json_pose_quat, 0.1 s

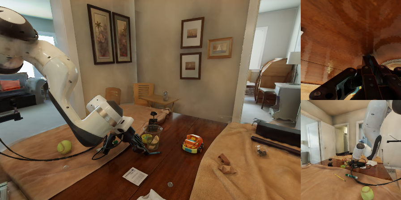R 579 26 18, 52 -37 -77, 58 82 0, 7. Camera 192 -445 445, 64 72 -27, 75 -66 -1
{"arm": {"position": [0.579, 0.026, 0.018], "rotation": [0.325, 0.284, 0.896, -0.105], "gripper": 0.007}}

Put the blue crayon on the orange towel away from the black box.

{"arm": {"position": [0.571, 0.031, 0.027], "gripper": 0.000}}
